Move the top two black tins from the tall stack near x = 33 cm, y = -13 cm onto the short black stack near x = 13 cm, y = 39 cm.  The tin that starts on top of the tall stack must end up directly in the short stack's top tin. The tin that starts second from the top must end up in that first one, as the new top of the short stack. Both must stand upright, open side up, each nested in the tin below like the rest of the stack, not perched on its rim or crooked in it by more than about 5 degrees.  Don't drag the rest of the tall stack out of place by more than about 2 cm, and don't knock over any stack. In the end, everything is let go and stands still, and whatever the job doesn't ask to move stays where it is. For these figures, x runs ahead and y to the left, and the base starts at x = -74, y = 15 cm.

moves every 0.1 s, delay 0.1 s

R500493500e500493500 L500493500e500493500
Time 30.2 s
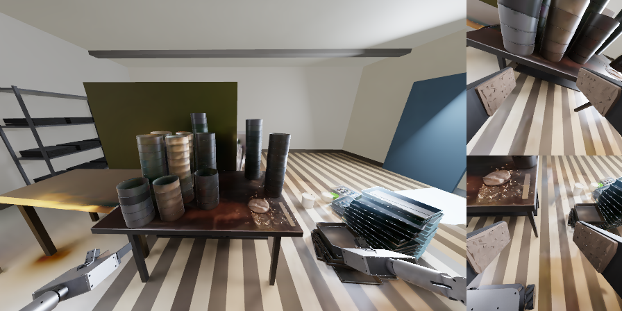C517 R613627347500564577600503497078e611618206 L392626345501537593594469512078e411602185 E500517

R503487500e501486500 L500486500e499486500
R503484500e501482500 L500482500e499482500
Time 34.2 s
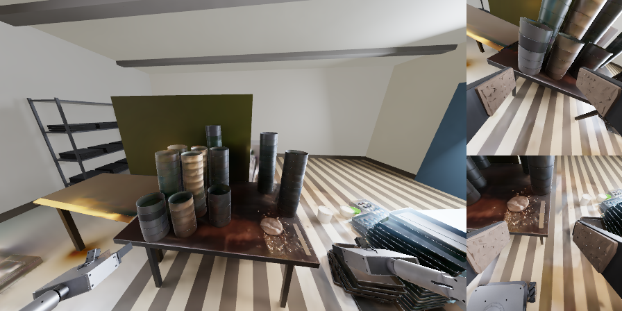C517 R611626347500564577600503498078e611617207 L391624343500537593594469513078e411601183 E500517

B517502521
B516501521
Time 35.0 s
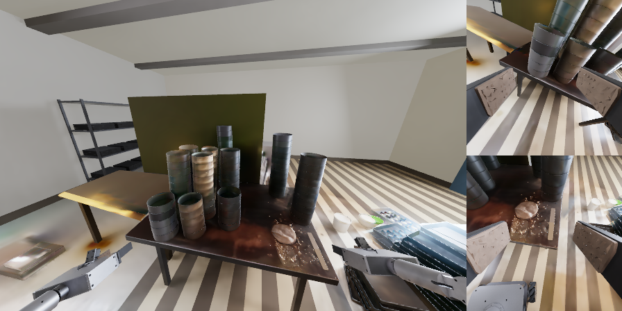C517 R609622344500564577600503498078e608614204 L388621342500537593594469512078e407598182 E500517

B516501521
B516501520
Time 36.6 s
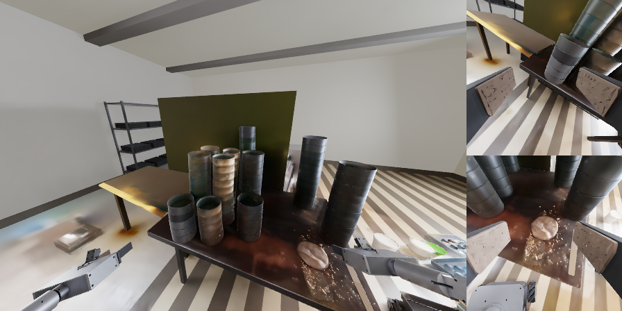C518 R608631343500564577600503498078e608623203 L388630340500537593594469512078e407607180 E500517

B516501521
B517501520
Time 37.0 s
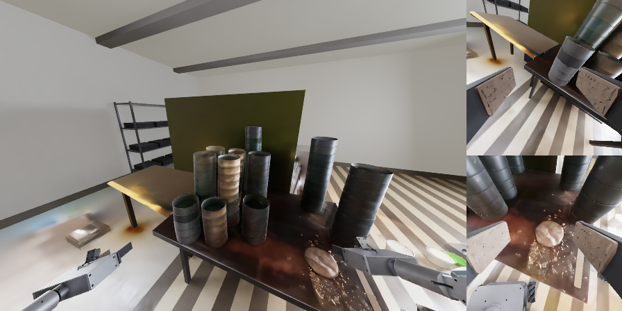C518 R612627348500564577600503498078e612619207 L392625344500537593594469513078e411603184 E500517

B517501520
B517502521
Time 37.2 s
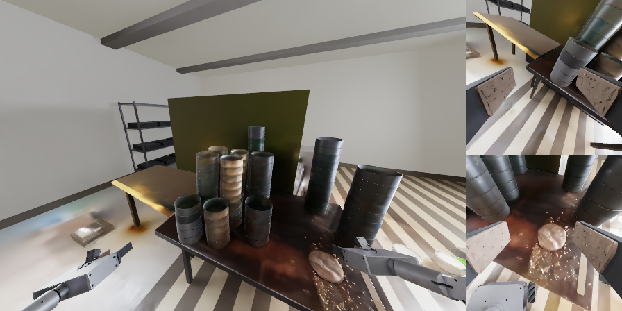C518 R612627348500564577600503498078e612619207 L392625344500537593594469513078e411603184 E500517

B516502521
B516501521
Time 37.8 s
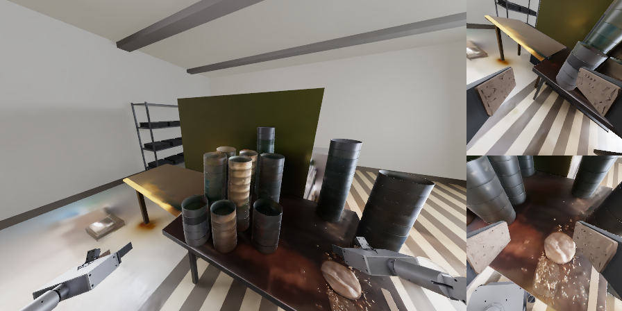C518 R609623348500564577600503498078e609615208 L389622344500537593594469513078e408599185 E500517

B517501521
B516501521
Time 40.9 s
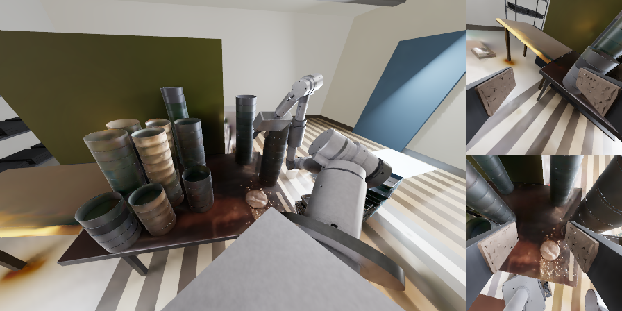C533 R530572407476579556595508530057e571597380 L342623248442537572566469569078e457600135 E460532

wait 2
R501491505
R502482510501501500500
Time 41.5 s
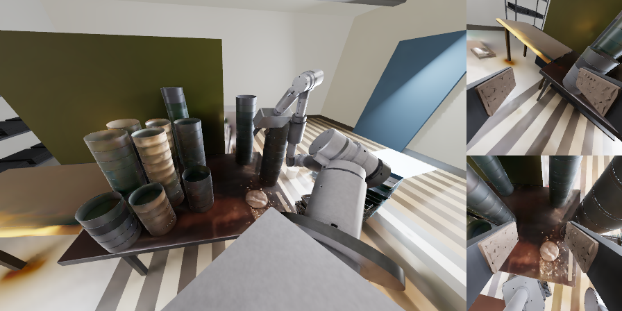C533 R531567410477579557596507529057e572592384 L342623248442537572566469569078e457600135 E460532

R510457535503503498500e528454520
R515458542503503498500
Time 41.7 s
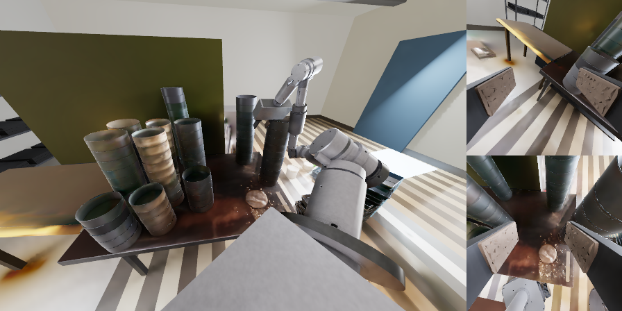C533 R532559417479579558596505526057e575583389 L342623248442537572566469569078e457600135 E460532

R521469547494506498491
R526479550486507497491e523456509
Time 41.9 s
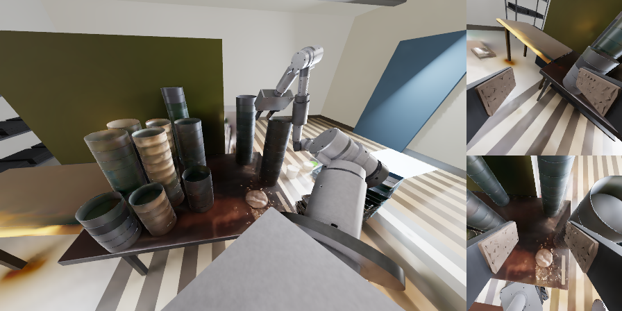C533 R536551426482579558597504524054e580575391 L342623248442537572566469569078e457600135 E460532

R527488547486506497490e525461505
R528495545488506497492
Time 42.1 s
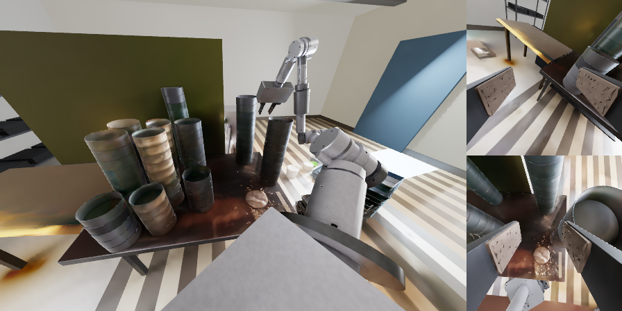C533 R542547437487586550598504518047e584566393 L342623248442537572566469569078e457600135 E460532

R522498536490505498493
R519499529492504498495
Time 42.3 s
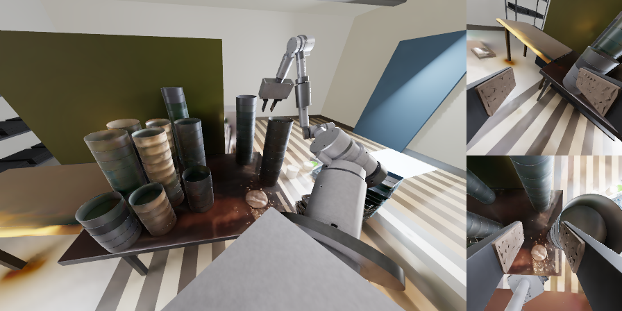C533 R547547446490590542599504514041e587560394 L342623248442537572566469569078e457600135 E460532

R513499521494502499500
R508499514496502500500
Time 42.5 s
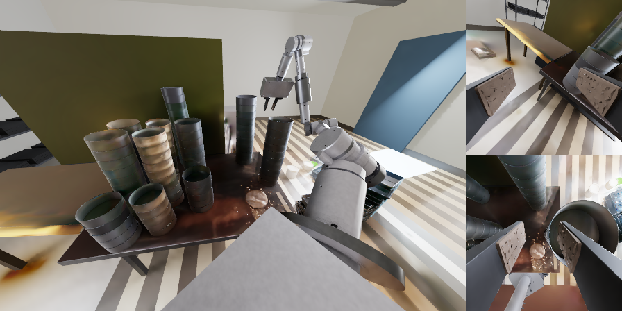C533 R550547452493592538599503512039e588556394 L342623248442537572566469569078e457600135 E460532

R504499506e506492499
Re506495499
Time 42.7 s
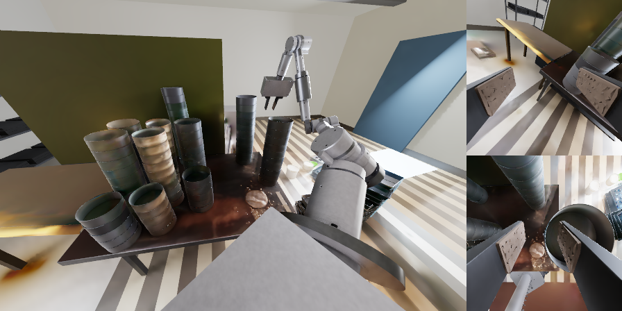C533 R551547454493593536599504511039e589554395 L342623248442537572566469569078e457600135 E460532

hold
hold
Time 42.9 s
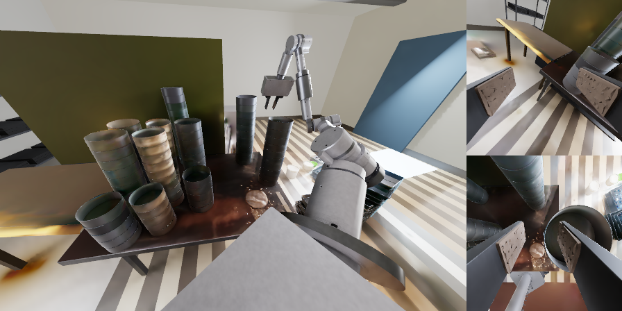C533 R552546454493593536599504511039e590553394 L342623248442537572566469569078e457600135 E460532

hold
R501507498
R502515496
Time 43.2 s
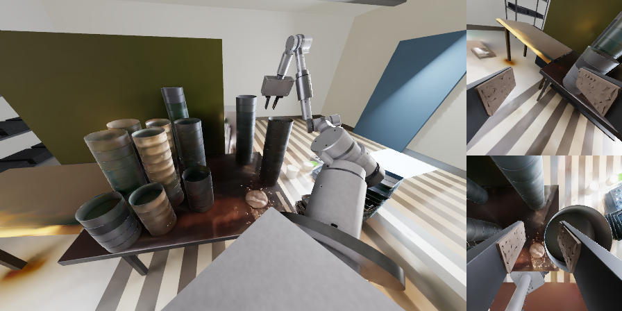C533 R552547454493593536599503510039e590554394 L342623248442537572566469569078e457600135 E460532

R503524494
R504530492
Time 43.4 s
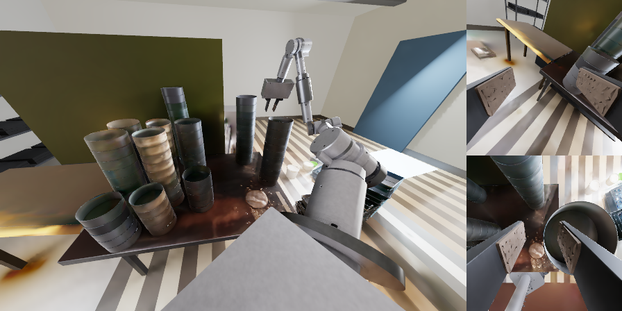C533 R553551453493593536599503510039e591557393 L342623248442537572566469569078e457600135 E460532

R503530493
R502527495
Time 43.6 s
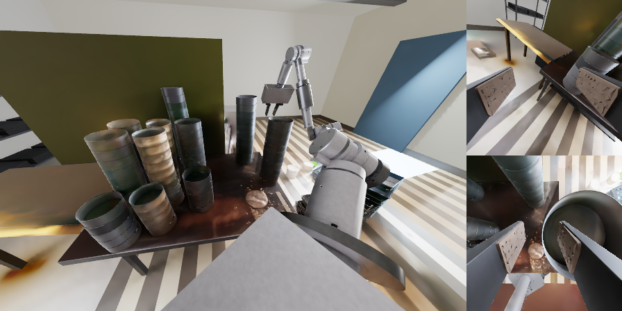C533 R553557451493593536599503510039e593563391 L342623248442537572566469569078e457600135 E460532

R501525497
R500524499e509514491
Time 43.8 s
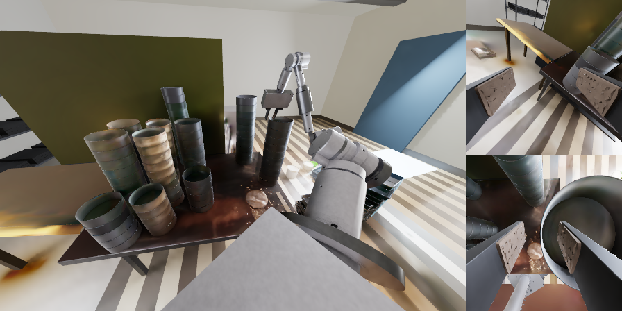C533 R553562450493593536599503511039e594567389 L342623248442537572566469569078e457600135 E460532

R500518499e508510493
R500513499
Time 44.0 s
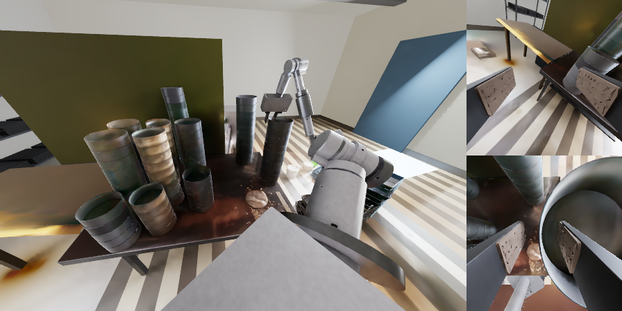C533 R553567450493593536599503510039e596570387 L342623248442537572566469569078e457600135 E460532

R500506499500500499461
R500501500500500499461
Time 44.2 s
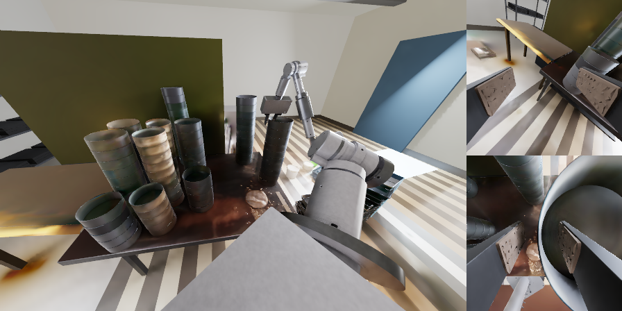C533 R553569450493593536599503511029e596572387 L342623248442537572566469569078e457600135 E460532

R500500500500500500481
R500500500500500500494
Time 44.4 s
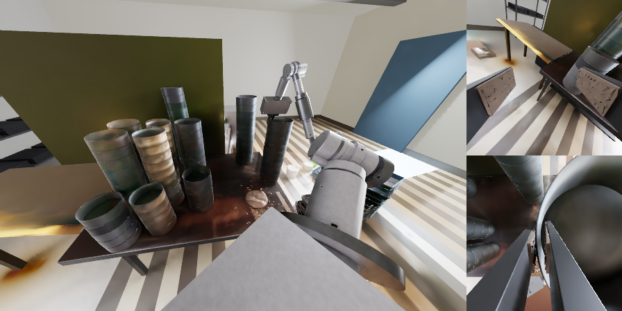C533 R553570450494593536599503511006e596572386 L342623248442537572566469569078e457600135 E460532

R500500500500500500494
R500500500500500500494
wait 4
R500492500
R500484500
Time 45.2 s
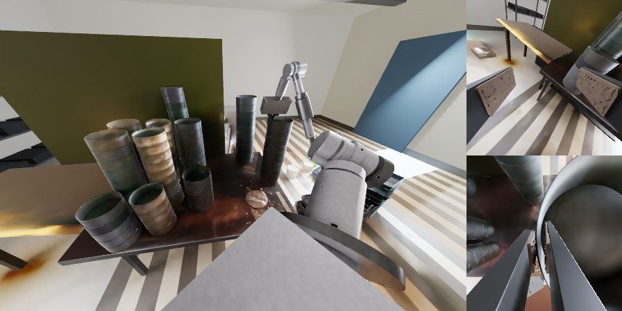C533 R553570450494593536599502511006e596572387 L342623248442537572566469569078e457600135 E460532

R493477497500499500494
R485473494500497500494
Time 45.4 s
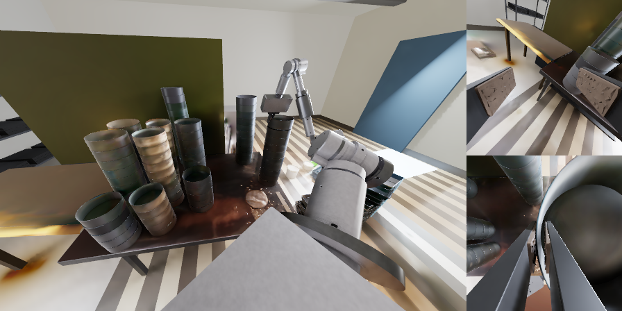C533 R553566450494593536599502510006e596569388 L342623248442537572566469569078e457600135 E460532

R467483484500494500494
R452495476500491500494
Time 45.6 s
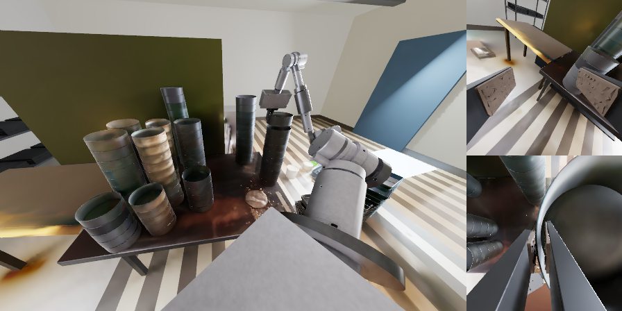C533 R548561448493593535599502513006e592566391 L342623248442537572566469569078e457600135 E460532

R446500473500490500494
R445500472500490500494
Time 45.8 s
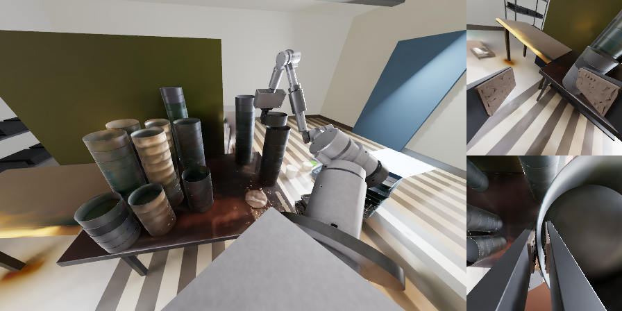C533 R535560441490593535598502521006e584566393 L342623248442537572566469569078e457600135 E460532

R445501472500490500494e470501508
R445504472500490500494e471500506
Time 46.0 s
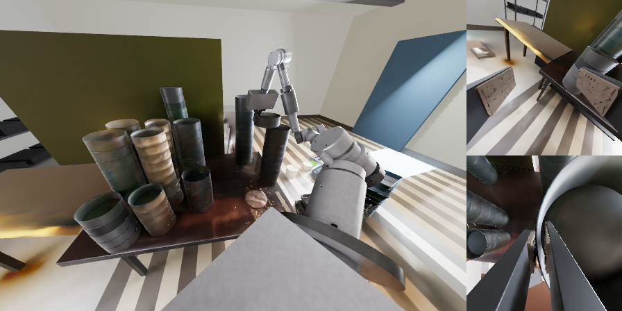C533 R526561436489594533596502527006e578567395 L342623248442537572566469569078e457600135 E460532

R447510473501490500494
R447514473501490501494
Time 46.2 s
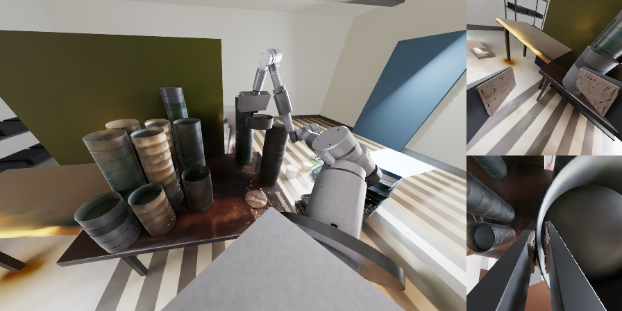C533 R514562430486593533594502534006e572567396 L342623248442537572566469569078e457600135 E460532

R449522474500491500494
R451527475500492500494
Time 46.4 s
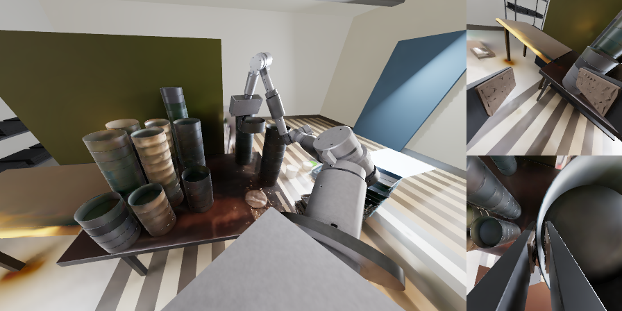C533 R503566425484593532592502540006e565571396 L342623248442537572566469569078e457600135 E460532

R454531476500493500494
R456535478499493500494
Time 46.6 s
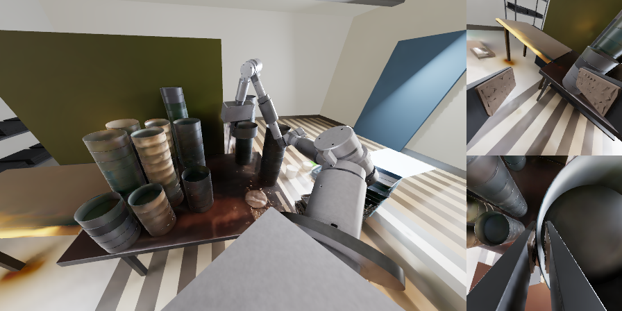C533 R493573419482593531589502545006e559575395 L342623248442537572566469569078e457600135 E460532

R456538478499493499494e482520491
R456538477500493500494e482520489
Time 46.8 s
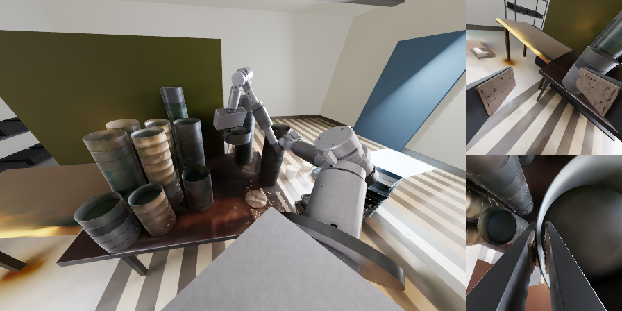C533 R483580415480593530587502550006e554580393 L342623248442537572566469569078e457600135 E460532

R457537477500493500494
R457537477500493500494
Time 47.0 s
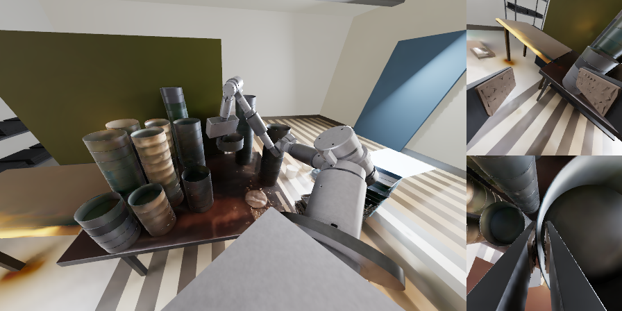C533 R474588410479593529584502554006e550584390 L342623248442537572566469569078e457600135 E460532

R461535480500494499494
R464532481500494499494
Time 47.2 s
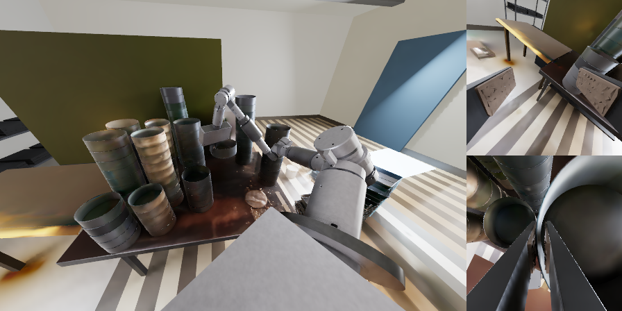C533 R465596405478593528581502558006e546588388 L342623248442537572566469569078e457600135 E460532

R470526484500495500494
R475521487500496500494
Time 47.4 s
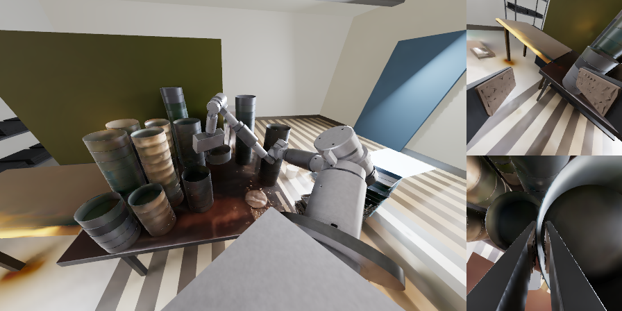C533 R456604401477593527578502562006e542592385 L342623248442537572566469569078e457600135 E460532

R483515491e488510490
R489509494500498500494e491509491
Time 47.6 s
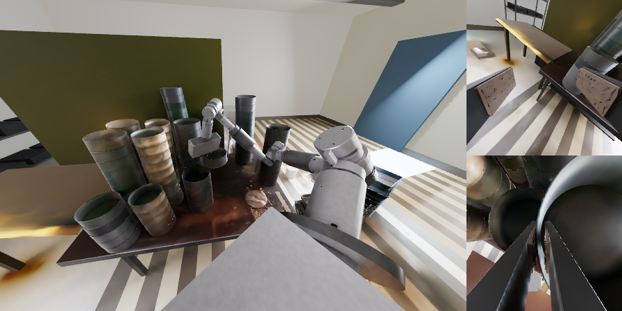C533 R453607399476593527578502563006e541593383 L342623248442537572566469569078e457600135 E460532

R494505496
R498501499
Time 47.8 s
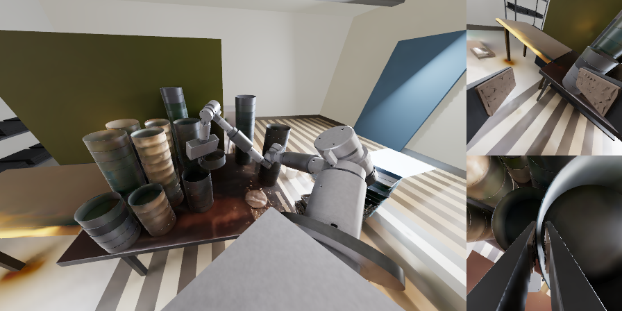C533 R450608398476593526577502564006e539595382 L342623248442537572566469569078e457600135 E460532

hold
hold
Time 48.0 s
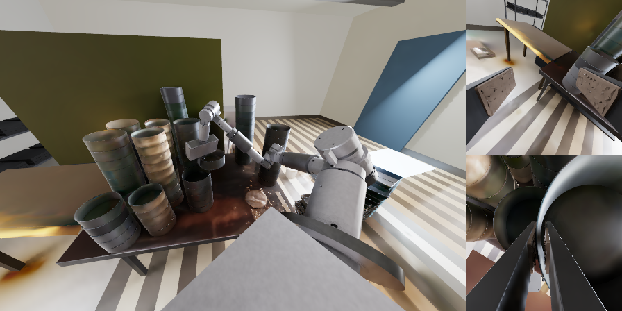C533 R450608398475593526577502564006e538595381 L342623248442537572566469569078e457600135 E460532

hold
R492501497501500498494
R483502493502500497494
R475505489503500497494
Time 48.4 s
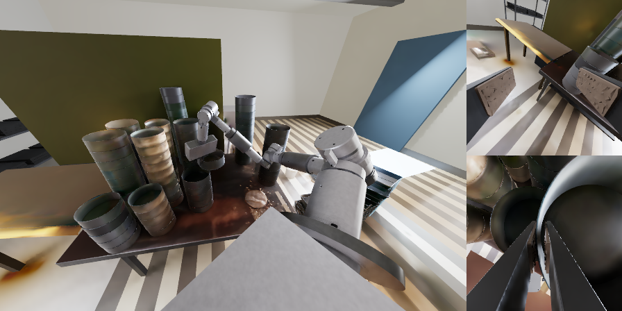C533 R448609398478594527577500564006e536594381 L342623248442537572566469569078e457600135 E460532

R471508486503499496494
R472510486503499496494
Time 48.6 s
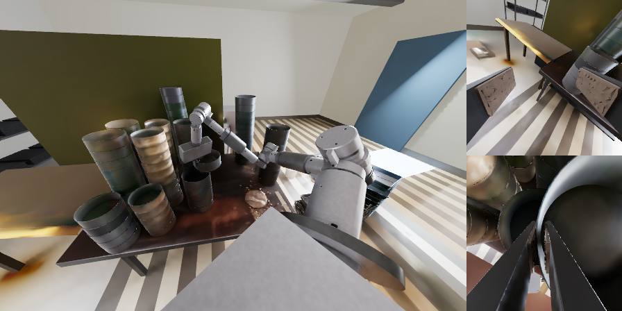C533 R443611395480594529577496564006e530593380 L342623248442537572566469569078e457600135 E460532

R474509488503500497494e471503482
R479508489502500497494e475505482
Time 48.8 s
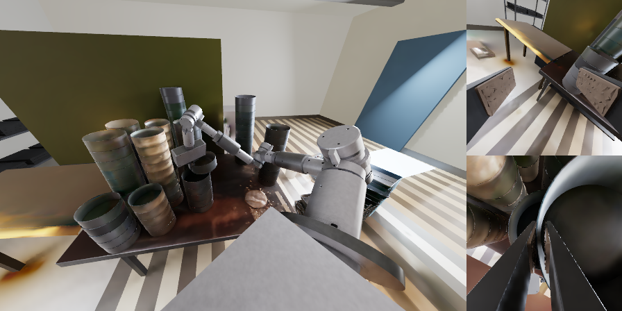C533 R437613392482593531576493564006e524593377 L342623248442537572566469569078e457600135 E460532

R483508488501500498494
R487507492
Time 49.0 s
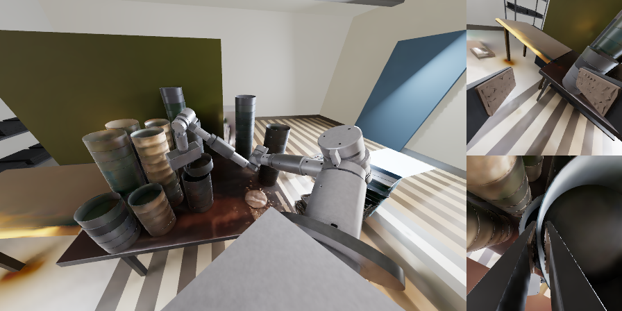C533 R432615390484593532576491564006e519594374 L342623248442537572566469569078e457600135 E460532

R490508493
R494508495e494508488
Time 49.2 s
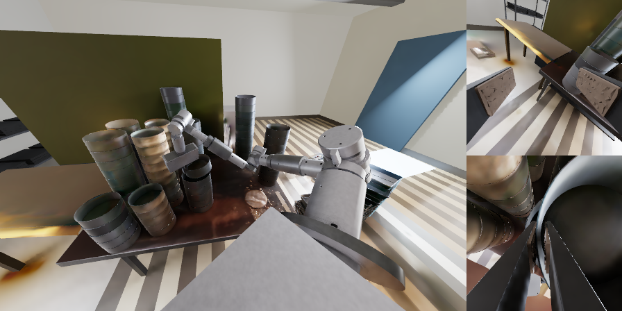C533 R430616389485593533576490564006e518594372 L342623248442537572566469569078e457600135 E460532

R497507497e495509488
R498506497
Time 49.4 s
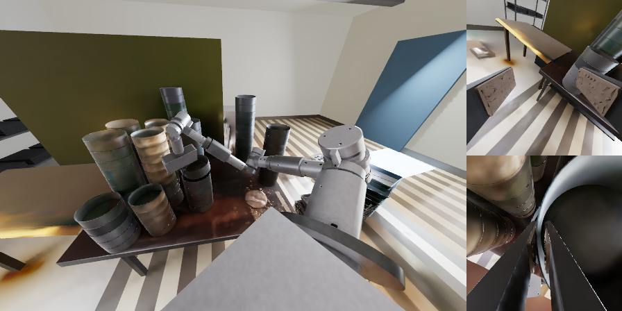C533 R429618388484593533576490564006e516596370 L342623248442537572566469569078e457600135 E460532

R497505497
R496503497
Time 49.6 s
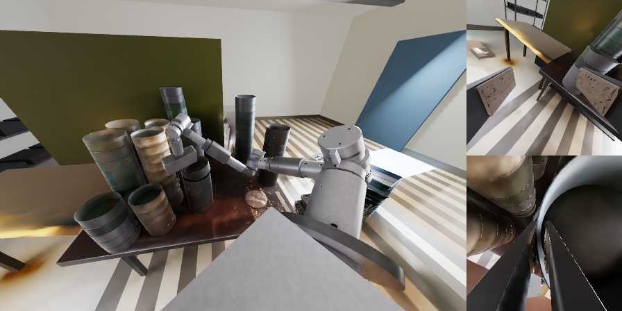C533 R428619387484593533576490564006e516597369 L342623248442537572566469569078e457600135 E460532

R495501496
R495500496e493505489
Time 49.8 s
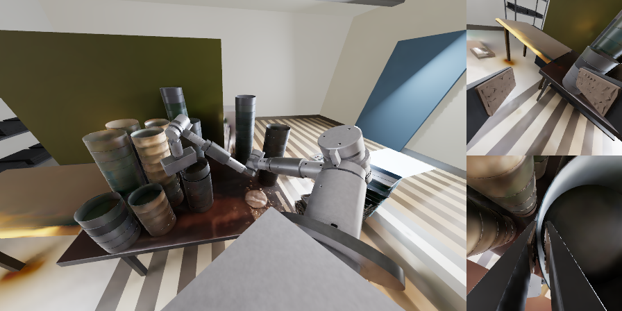C533 R428620387485593533576490564006e516597368 L342623248442537572566469569078e457600135 E460532

R496499496e493506488
R498499497497500503494
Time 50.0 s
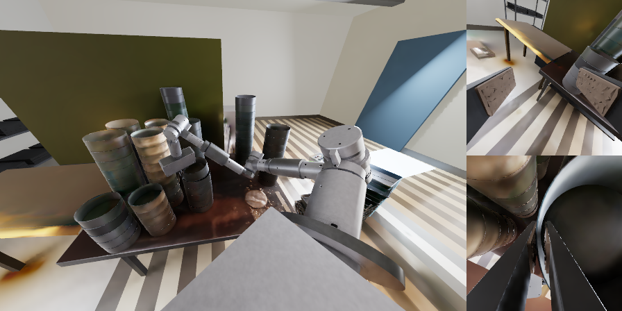C533 R426620386484593533576490564006e514598366 L342623248442537572566469569078e457600135 E460532

R499498499495500505494
R501499501495500506494
